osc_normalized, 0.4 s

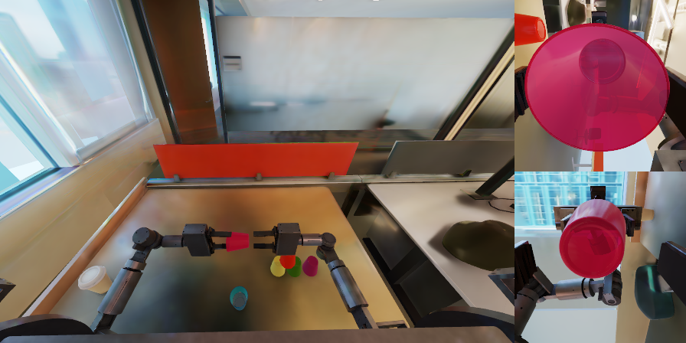R 448 -5 307, 0 100 0, 0 0 -100, 78. L 448 108 308, 0 -100 -1, -1 -1 100, 77. Base. Camera 55 0 933, 82 -1 -58, -2 -100 0

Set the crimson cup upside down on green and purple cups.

[-0.030, 0.210, 0.036, -0.079, -0.003, -0.004, -0.63, 0.000, 0.000, 0.000, 0.000, 0.000, 0.000, -0.47, 0.000, 0.000, 0.000]
